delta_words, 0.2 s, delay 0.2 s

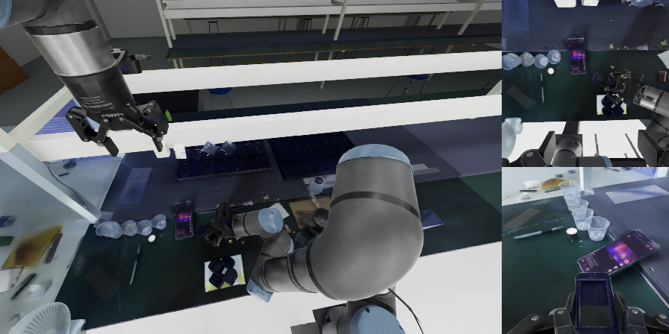R -174 710 306, -79 59 14, 19 2 98, 46. L -239 268 289, 0 100 -1, 99 0 15, 88. Camera 786, 0 74 67, 100 0 0

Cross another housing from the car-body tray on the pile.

R right 68 up 26 near 128 tipaway 1 ccw 20 tipleft 4 close 26 L right 0 tipaway 0 open 1
